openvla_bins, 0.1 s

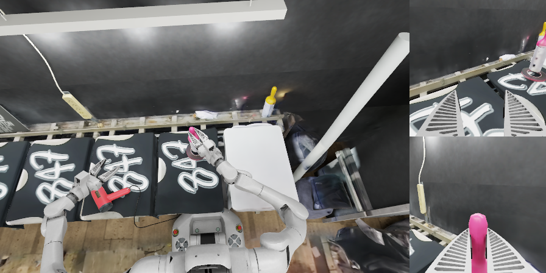R -70 -27 1173, -58 -65 49, 80 -56 21, 26. L -530 158 1174, 42 -54 73, 89 39 -22, 85. Camera 1316, -2 -44 -90

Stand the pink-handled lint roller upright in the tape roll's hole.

128 129 131 126 129 128 0 128 128 128 128 128 128 182
